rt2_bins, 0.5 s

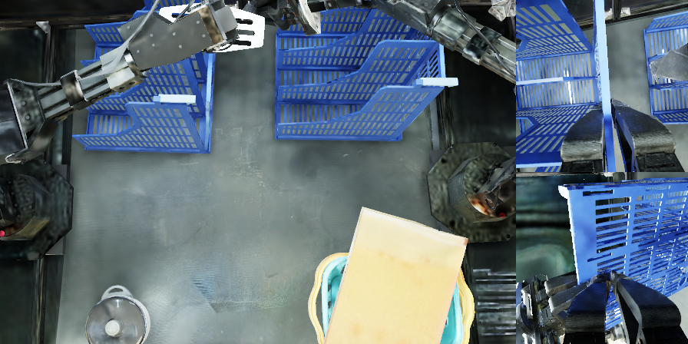R 267 -8 293, 6 94 -35, -3 -35 -94, 0. L 237 47 287, 45 4 -89, -9 -99 -8, 2. Camera -156 -14 1044, 21 0 -98, -4 -100 0

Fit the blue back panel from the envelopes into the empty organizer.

0 128 128 128 128 128 128 255 128 129 121 128 128 128 255
